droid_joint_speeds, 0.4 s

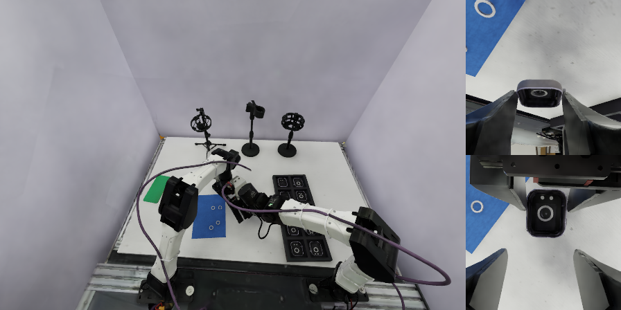R joints 53 97 64 -16 9 10, 273 27 97, 52 44 -73, 64 -76 -1, 63. L joints -30 128 109 -77 8 -68, 321 59 70, -14 -7 -99, 62 -78 -3, 43. Camera -77 43 832, 66 2 -75, 0 -100 -3

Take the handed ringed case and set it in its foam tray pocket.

[0.00, 0.09, 0.04, 0.03, 0.00, -0.01, 0.27, 0.00, -0.02, -0.04, 0.03, 0.00, 0.00, 1.00]
